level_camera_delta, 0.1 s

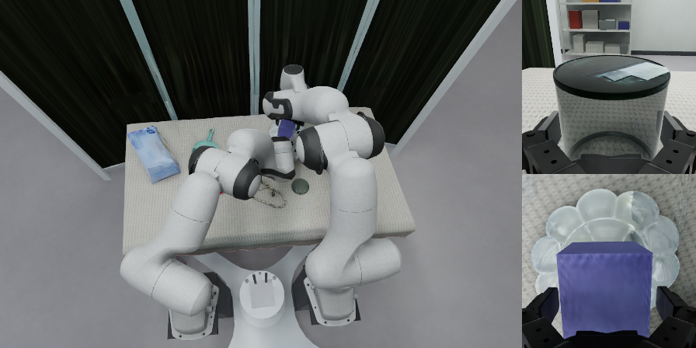R 106 1092 811, 0 100 -3, 95 -1 -31, 85. L 283 1117 709, 96 19 20, 21 0 -98, 81. Camera 1166, -1 89 46, 100 2 0

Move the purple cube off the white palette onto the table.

R499509506503500501500 L500500500499500501460
